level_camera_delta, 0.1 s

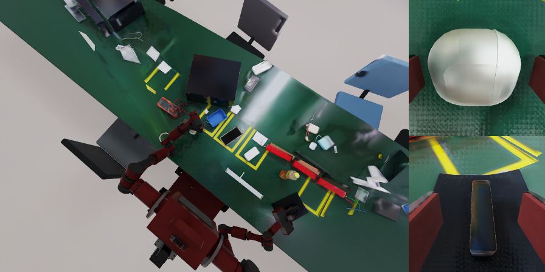R 617 1387 -282, 78 49 38, 44 0 -90, 56. L -91 1448 323, -6 98 -17, 96 1 -29, 80. Camera 1472, 0 98 19, 100 0 0

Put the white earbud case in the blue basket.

R500500500500500500499 L500500500500500500494
